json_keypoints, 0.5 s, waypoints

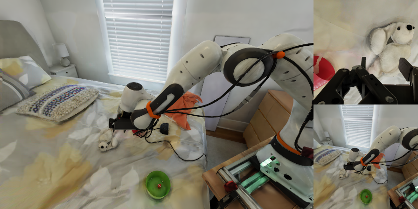R 514 621 108, 25 28 -93, 12 94 31, 60. Camera -63 657 667, 75 -36 -56, -42 -91 3
{"arm": {"points": [484.0, 587.3, 219.6, 509.7, 582.8, 95.7, 518.9, 658.7, 121.0]}}

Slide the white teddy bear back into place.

{"arm": {"points": [479.6, 601.5, 195.5, 505.1, 594.7, 71.8, 514.4, 671.0, 95.7]}}
